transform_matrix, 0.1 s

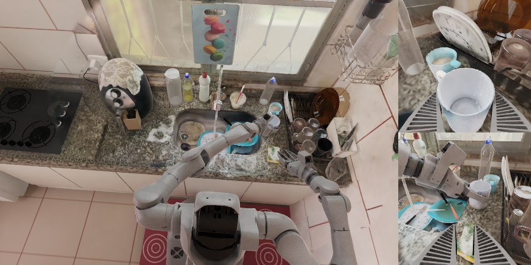R 415 -363 292, 76 29 -58, 32 -95 -6, 31. L 646 -344 207, 55 -57 -62, -71 -70 1, 96. Camera -115 49 1420, 48 3 -88, 7 -100 1
right matrix: 0.569 0.318 0.758 0.415 0.144 -0.946 0.289 -0.363 0.810 -0.056 -0.584 0.292; gripper: 0.031
left matrix: 0.439 -0.711 0.549 0.646 -0.431 -0.703 -0.566 -0.344 0.788 0.012 -0.615 0.207; gripper: 0.096

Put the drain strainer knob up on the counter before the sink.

right matrix: 0.562 0.325 0.761 0.407 0.155 -0.945 0.289 -0.367 0.812 -0.045 -0.581 0.288; gripper: 0.032
left matrix: 0.436 -0.714 0.548 0.645 -0.435 -0.700 -0.566 -0.346 0.788 0.009 -0.616 0.205; gripper: 0.093
